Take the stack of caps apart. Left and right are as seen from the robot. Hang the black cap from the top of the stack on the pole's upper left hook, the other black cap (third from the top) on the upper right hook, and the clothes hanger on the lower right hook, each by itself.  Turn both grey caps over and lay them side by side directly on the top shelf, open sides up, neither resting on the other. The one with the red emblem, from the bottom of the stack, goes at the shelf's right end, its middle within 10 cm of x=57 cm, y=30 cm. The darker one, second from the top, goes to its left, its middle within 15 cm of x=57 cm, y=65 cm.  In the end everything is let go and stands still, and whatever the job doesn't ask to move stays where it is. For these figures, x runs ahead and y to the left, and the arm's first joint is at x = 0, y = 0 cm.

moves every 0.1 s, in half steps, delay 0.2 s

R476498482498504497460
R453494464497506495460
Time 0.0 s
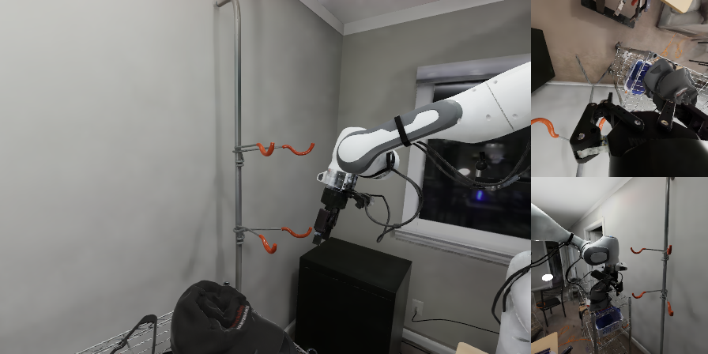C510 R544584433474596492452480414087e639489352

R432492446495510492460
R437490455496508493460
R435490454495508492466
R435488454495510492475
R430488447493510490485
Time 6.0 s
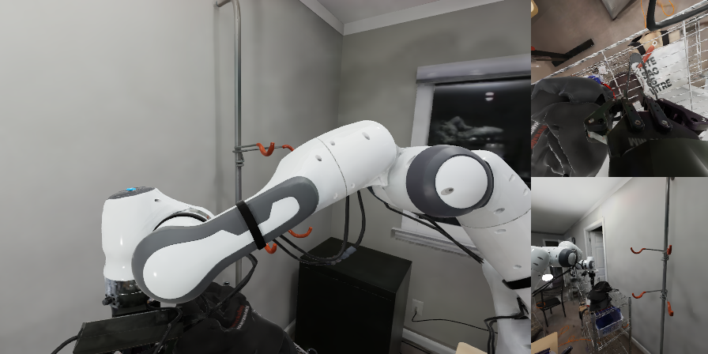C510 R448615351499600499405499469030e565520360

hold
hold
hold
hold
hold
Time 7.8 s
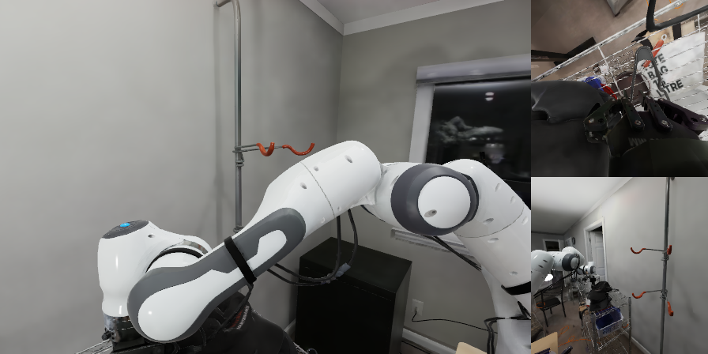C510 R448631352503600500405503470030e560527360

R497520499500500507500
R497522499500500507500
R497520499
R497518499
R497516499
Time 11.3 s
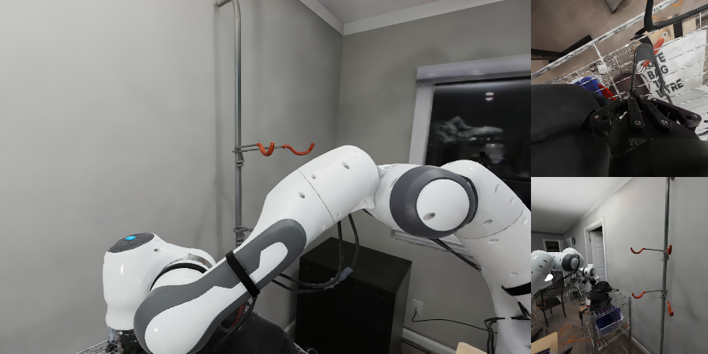C510 R447634352499600501405500470006e561526360

R518354512482478509493
R523354514476472511493
R533348526474468515493
R543340541472466516493
R560346556473466517493
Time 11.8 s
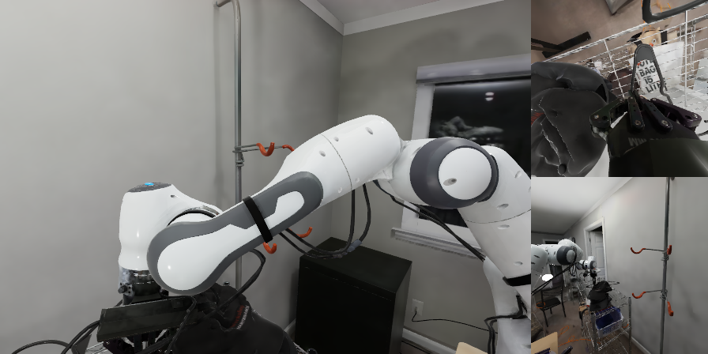C510 R448609357491599495410490458006e571514363

R572356563473468517493
R577382560475472516493
R574406552478476514493
R569422544480478513493
R548440519483484511493
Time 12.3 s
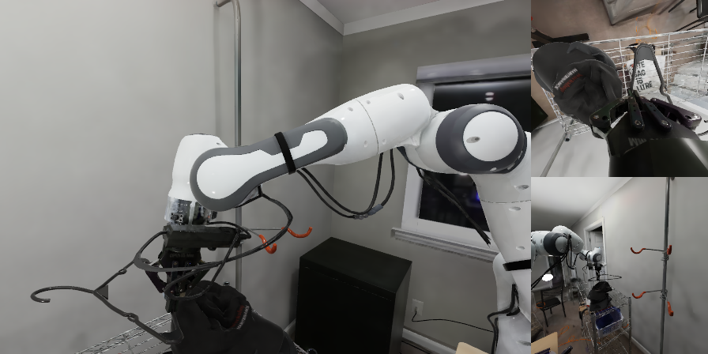C510 R459589373484597481419476447006e585503368

R546446520483484511493
R550450525483484511493
R557448537483484514493
R543450527484488513493
R546456530484488513493
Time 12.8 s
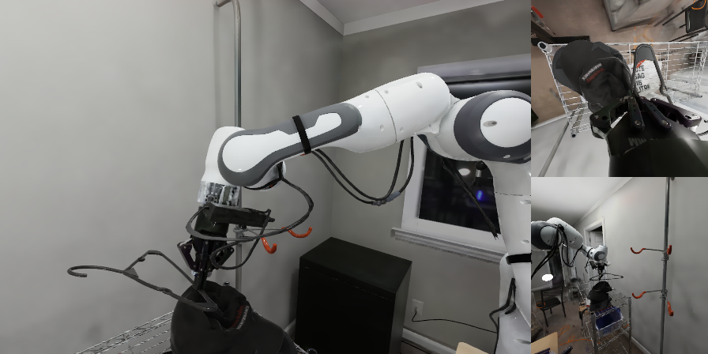C510 R469585382482595473423470444006e595498369

R551462531484488513493
R555466538483486514493
R543464530485488514493
R543470530485488514493
R546476527485488514493
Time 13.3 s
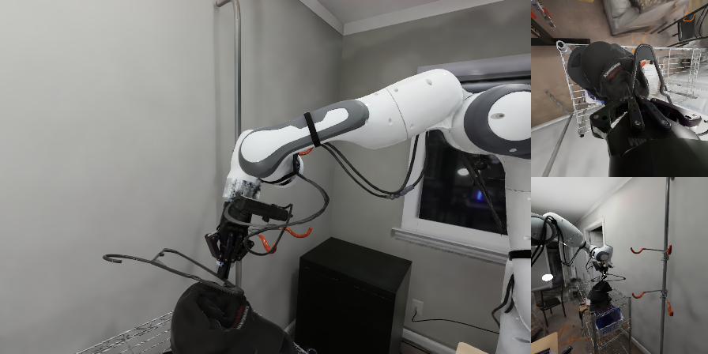C510 R481586393480592466426464443006e601495370

R552480533484488515493
R537476524485490514493
R538480526486492516493
R538484526485490517493
R544490528485490517493
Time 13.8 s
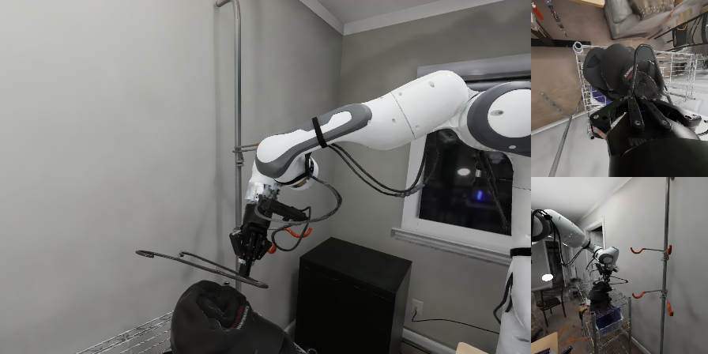C510 R492590401479589461428458444006e605494371

R531484523486492516493
R532486524488492518493
R532490524486492519493
R538496530486492519493
R527488523488494518493
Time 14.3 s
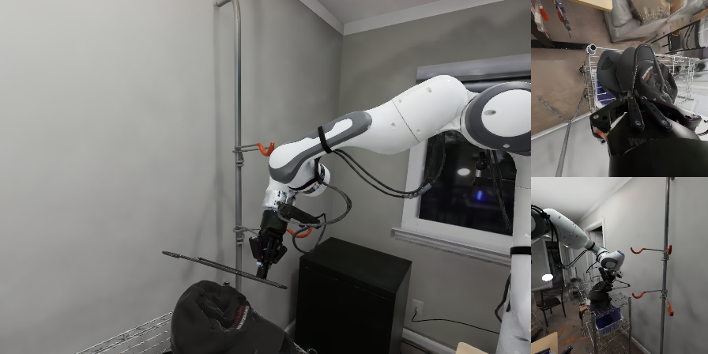C510 R503596408477586455431453446006e608493372

R525492524489494519493
R525496524487494520493
R531502530487494520493
R519494526489494519493
R518500531489496519493
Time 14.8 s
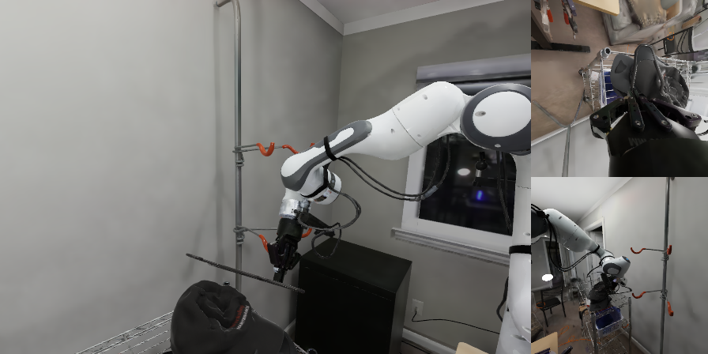C510 R515604414474583450432447448006e609493374

R516506532490496521493
R522514538488496522493
R509506532490496521493
R511508536490498521493
R512512537490498521493
